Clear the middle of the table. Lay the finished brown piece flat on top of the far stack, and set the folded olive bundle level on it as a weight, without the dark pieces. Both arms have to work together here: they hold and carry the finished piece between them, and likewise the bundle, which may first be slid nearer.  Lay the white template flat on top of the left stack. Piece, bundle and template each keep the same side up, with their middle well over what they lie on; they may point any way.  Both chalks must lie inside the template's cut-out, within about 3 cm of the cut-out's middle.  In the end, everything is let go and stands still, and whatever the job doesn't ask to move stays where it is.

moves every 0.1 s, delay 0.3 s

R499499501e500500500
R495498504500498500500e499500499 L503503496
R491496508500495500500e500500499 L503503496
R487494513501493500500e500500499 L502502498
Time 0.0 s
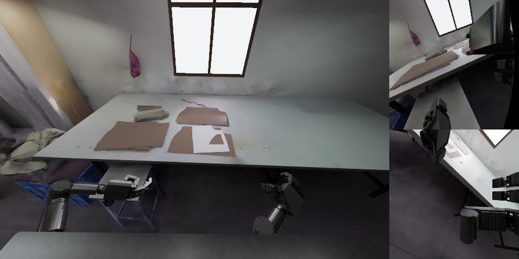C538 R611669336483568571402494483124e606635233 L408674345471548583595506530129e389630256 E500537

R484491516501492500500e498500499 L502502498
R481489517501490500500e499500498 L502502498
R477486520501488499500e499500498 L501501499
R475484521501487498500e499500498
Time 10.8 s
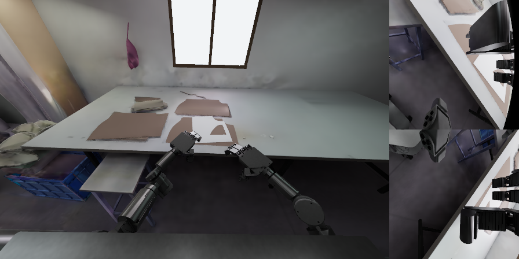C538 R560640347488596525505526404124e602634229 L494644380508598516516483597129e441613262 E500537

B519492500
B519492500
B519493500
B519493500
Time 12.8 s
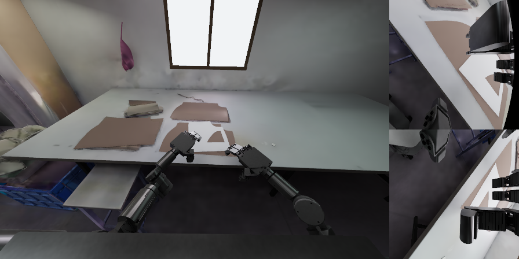C538 R560640347488596525505526404124e602634229 L494644380508598516516483597129e441613262 E500537

B519492500
B519492500
B519493500
B519493500
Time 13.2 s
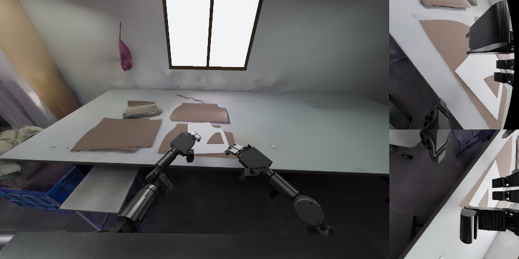C538 R560640347488596525505526404124e602634229 L494644380508598516516483597129e441613262 E500537

B519493500
B519492500
B518492500
B518492500
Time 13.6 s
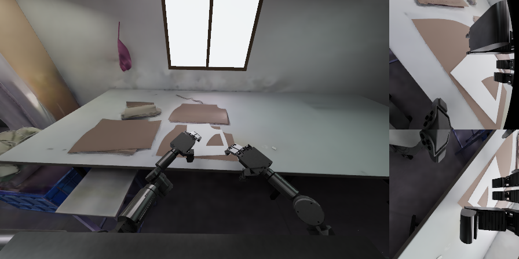C538 R560640347488596525505526404124e602634229 L494644380508598516516483597129e441613262 E500537

B518492500
B519493500
B519493500
B519493501
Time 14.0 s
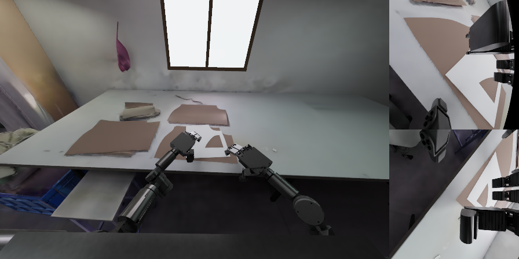C538 R560640347488596525505526404124e602634229 L494644380508598516516483597129e441613262 E500537

B519493500
B519492500
B519492500
B519492500
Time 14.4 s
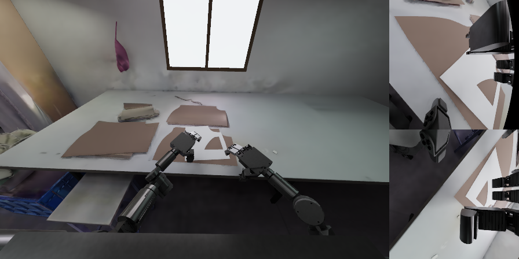C538 R560640347488596525505526404124e602634229 L494644380508598516516483597129e441613262 E500537

B518492501
B518493500
B518493500
B519493501
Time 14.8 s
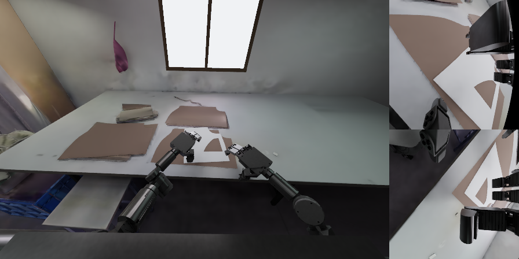C538 R560640347488596525505526404124e602634229 L494644380508598516516483597129e441613262 E500537

B519492501
B519492500
B519492500
B519492500
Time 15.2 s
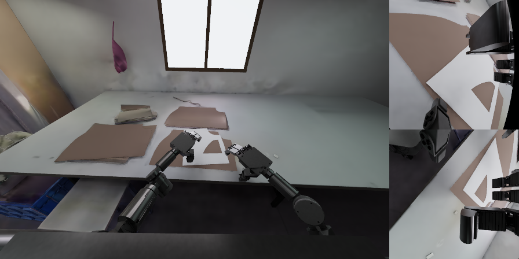C538 R560640347488596525505526404124e602634229 L494644380508598516516483597129e441613262 E500537

B519493500
B519493500
B518493500
B518493501
